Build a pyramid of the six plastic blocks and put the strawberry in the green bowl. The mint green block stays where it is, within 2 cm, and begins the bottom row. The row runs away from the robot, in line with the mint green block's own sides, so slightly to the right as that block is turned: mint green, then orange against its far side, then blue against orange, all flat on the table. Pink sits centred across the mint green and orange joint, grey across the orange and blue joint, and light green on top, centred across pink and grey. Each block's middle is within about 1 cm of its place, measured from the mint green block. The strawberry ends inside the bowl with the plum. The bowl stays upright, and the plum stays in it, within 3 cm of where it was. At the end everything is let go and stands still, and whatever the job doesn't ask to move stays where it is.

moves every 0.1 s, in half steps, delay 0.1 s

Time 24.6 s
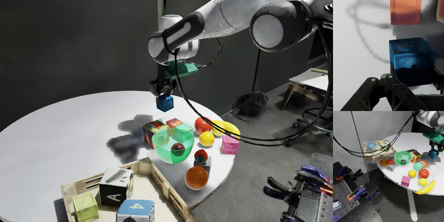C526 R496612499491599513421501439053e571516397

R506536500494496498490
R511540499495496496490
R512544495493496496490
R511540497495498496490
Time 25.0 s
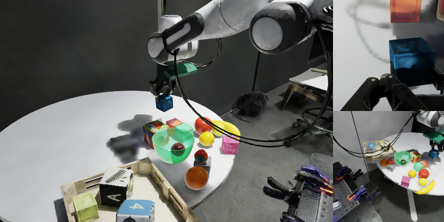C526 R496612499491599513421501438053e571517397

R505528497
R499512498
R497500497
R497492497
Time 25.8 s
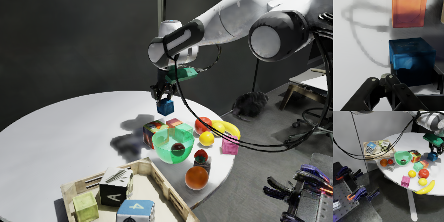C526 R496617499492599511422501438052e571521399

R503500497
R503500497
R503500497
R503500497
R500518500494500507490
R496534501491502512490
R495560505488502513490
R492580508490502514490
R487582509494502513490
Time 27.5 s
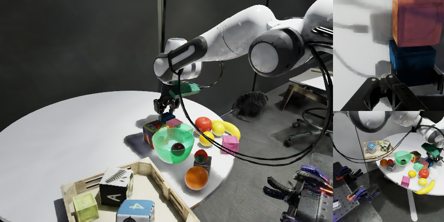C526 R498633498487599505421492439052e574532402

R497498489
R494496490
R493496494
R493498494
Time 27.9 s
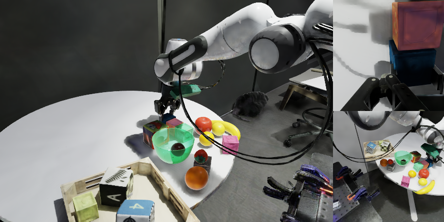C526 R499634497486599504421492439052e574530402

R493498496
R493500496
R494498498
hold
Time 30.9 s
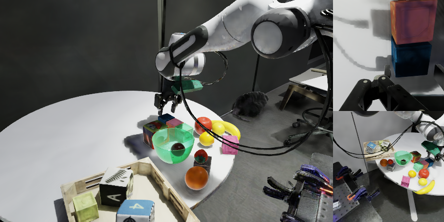C526 R499625498483598507421491440068e573519400

R536366400490528491500
R552400355487538488500
R569446316485544486500
R579472295487548486500
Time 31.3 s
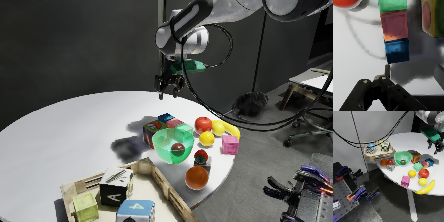C526 R502606489486599507414491449068e574498392

R587488287489550487500
R594494283491550487500
R595492288492550490500
R592486293494550490500
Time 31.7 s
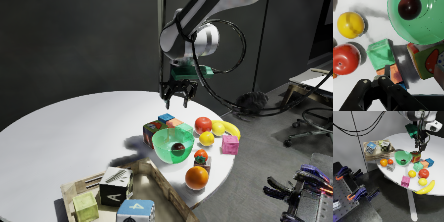C526 R512605457494600502404495474068e577478375

R587482302496548491500
R581482311497544489500
R567488338498534493500
R556494364501522496500
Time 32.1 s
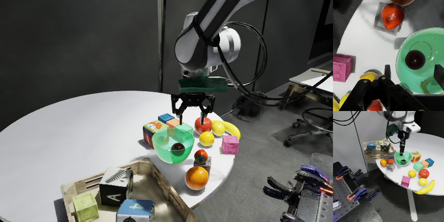C526 R522606432499600499400499494068e583467364

R539502409502512499500
R527506445504508499500
R513500476504504499500
R501494496506504500500
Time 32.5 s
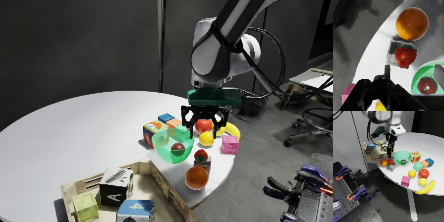C526 R530609416500600498400500501068e589462358

R491488504
R486486505
R486484505
R486484505
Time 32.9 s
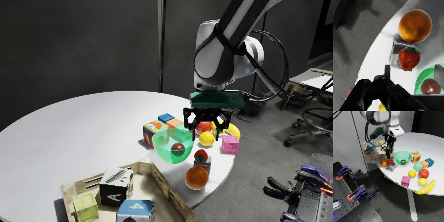C526 R530609416500600498400500502068e589461358

R488486505
R491492504
R495496503
hold
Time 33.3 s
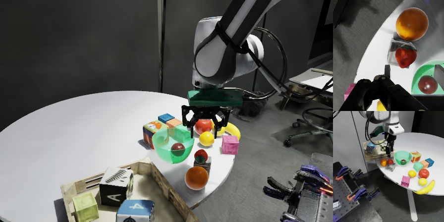C526 R529607416500600500400500502068e590461358

hold
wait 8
R495516505498494499500
R492528508498488499500
R491560510498480499500
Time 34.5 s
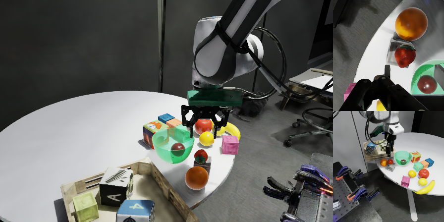C526 R528607416500600500400500501068e589462358

R492586512500474500500
R497596510499480502500
R500596506498488501500
R501574504498492501500
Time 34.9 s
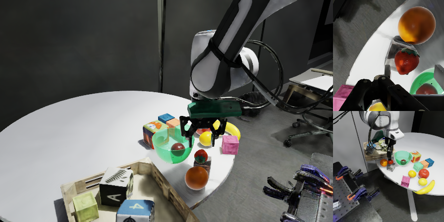C526 R529619416501600501400501492068e583466361

R499554504
R496530505
R496514505
R496506507
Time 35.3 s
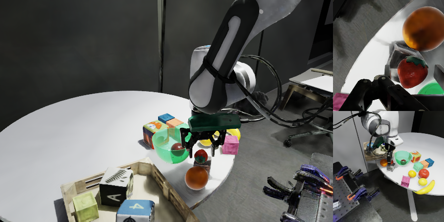C526 R529625416502600501401502490068e578470364

R498502506
R498504506
R499504504
R499504504
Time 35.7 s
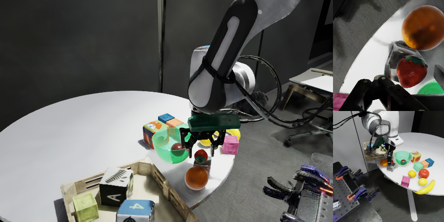C526 R529625416501600500401501490068e578470364

R499504502
hold
hold
hold
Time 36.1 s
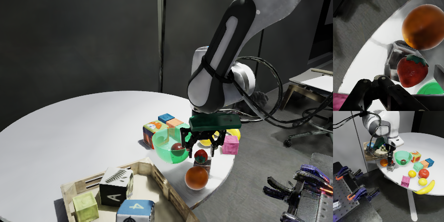C526 R529625416500600500401500489068e578470365

hold
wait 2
R500498500500502500460
R502498501500502500460
R502500501500502500460
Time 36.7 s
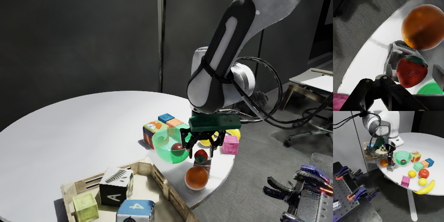C526 R528626416500600500401500489060e578470365

R502500501500500500460
R502500501500500500460
R502500501500500500460
R505486497500500500460
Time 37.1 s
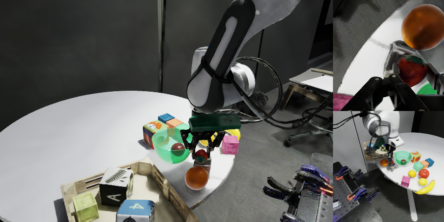C526 R528626416500600500401500489045e579470364

R507472496
R507438496
R508404494
R497400503500484500490
R485406508502468499490
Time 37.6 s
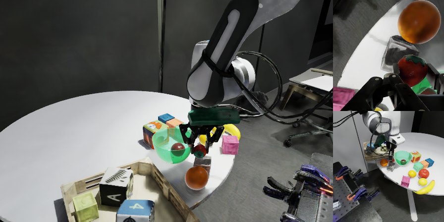C526 R527620418498600501401498489045e581468364

R474434518504440501490
R467458530506418502490
R460478539508402502490
R456490546510396503490
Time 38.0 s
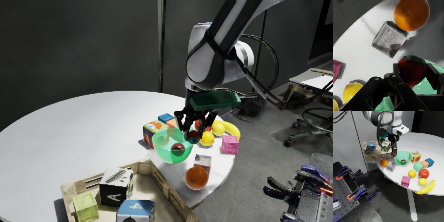C526 R520609423493600503411495455045e585465363

R451498549510392503490
R448504552512392503490
R444508555511392505490
R441512556513390506490
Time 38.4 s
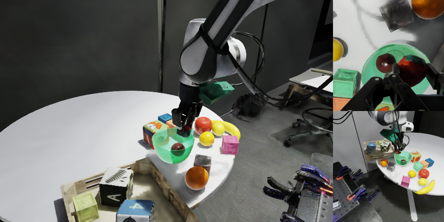C526 R514608428488599503441495420045e586467368

R439518558511404505490
R436526559509418505490
R451532545506446502490
R465536530504468499490
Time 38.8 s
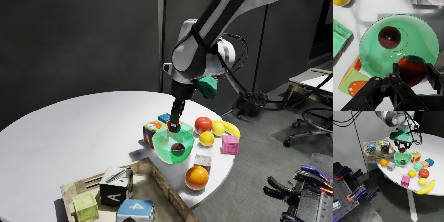C526 R506610436482598502482499402045e584472375

R480528513501484496490
R488518505501490496490
R493508502501492496490
R498502501501494496490
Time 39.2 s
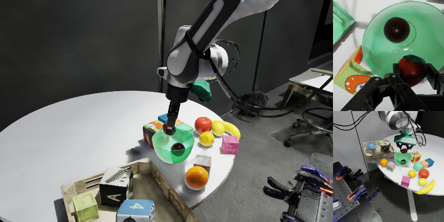C526 R502614439481598501490499401045e582476379

R501500502501494496490
R502500501501494496490
R502500499501496496490
hold
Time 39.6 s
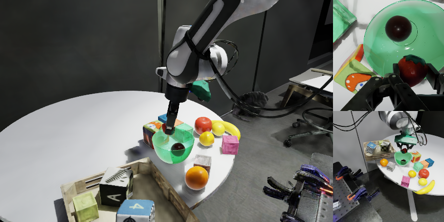C526 R502614439482598501492500400045e582476380

hold
hold
hold
hold
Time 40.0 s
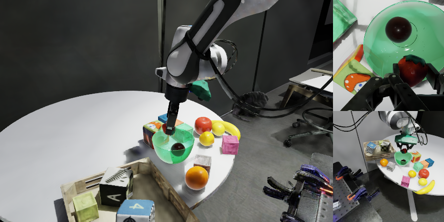C526 R502614439483598501494500400045e582476380

hold
R495514503
R489528503
R484558504500500500490
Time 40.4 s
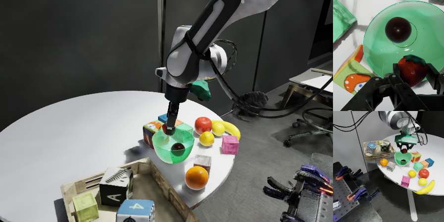C526 R502615439483599501493500400045e581478381

R479584502
R481586503
R480582505
R481560507505500505490
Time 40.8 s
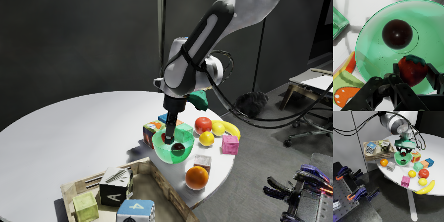C526 R501626438485599499493498400045e578483384

R486540506505500505490
R488520507505500505490
R490506508505500505490
R492500508505500505490
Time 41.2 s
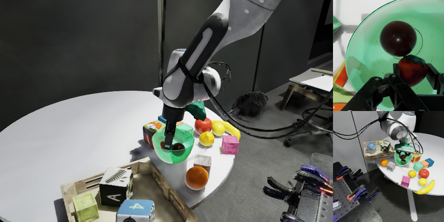C526 R500631438484599499493498400045e576487386

R492498508505500504490
R494500507505500504490
R494500507505500504490
R496502505
